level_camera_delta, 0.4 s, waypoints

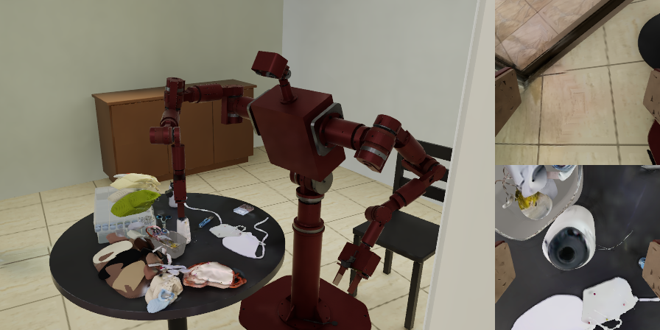R -245 711 1476, -1 100 0, -16 0 99, 74. L 329 904 1280, -52 73 -44, -42 23 88, 74. Base. Camera 850, 0 34 94, 100 0 0

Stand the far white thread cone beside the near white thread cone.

R503536492501500499492 L500500500500500500500
